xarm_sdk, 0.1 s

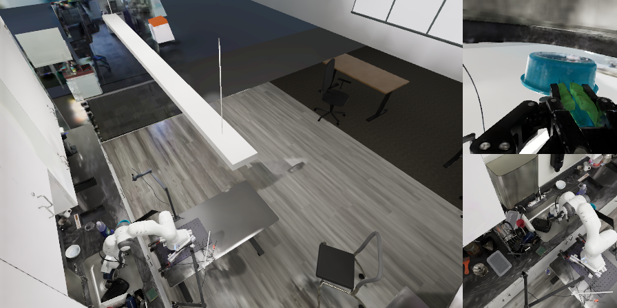R 393 -358 196, -60 -80 1, 79 -60 -12, 29. Camera 81 1093 2381, -38 -58 -72, -84 54 0
arm.set_servo_cartesian([392.6, -357.7, 195.9, -86.4, 83.0, 146.4])
arm.set_gripper_position(277)

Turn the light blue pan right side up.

arm.set_servo_cartesian([393.1, -360.1, 181.9, -88.5, 83.7, 144.6])
arm.set_gripper_position(4)
